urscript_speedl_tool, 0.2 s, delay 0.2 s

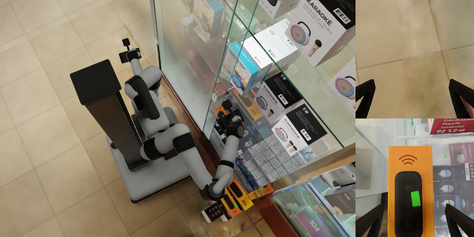R 253 1489 537, -25 85 45, 88 0 48, 75. L -318 1753 1076, -19 82 54, 94 0 33, 89. Base. Camera 1554, 0 94 34, 100 0 0

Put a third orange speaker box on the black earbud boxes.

speedl(in_tool([-0.031, -0.044, 0.077, 0.13, 0.02, 0.05]), a=5) # right
rq_move(38) # right
speedl(in_tool([0.000, 0.000, 0.000, 0.00, 0.00, 0.00]), a=5) # left
rq_move(3) # left
set_base([0.000, 0.000, 0.00])
